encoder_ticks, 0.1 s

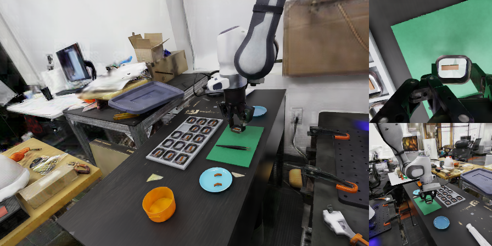R joints -32 20 17 -144 -19 163 -72, 450 -86 47, 1 0 -100, -96 29 -1, 48. Camera 225 530 450, 54 -70 -47, -84 -50 -22
1686,2272,2243,406,1832,3908,1233,48

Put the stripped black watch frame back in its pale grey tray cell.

1742,2309,2230,564,1897,3780,1461,8
